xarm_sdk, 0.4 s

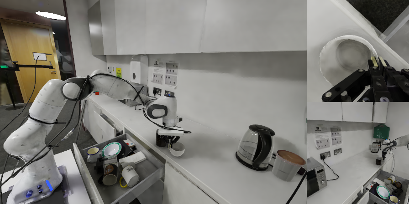R 616 -374 53, 4 -7 -100, -64 76 -8, 7. Camera 74 -788 571, 64 70 -31, 74 -67 4
arm.set_servo_cartesian([615.7, -373.9, 53.4, -175.2, -0.8, -140.0])
arm.set_gripper_position(70)

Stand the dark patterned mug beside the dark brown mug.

arm.set_servo_cartesian([627.9, -372.4, 40.7, -175.2, 1.2, -140.0])
arm.set_gripper_position(326)
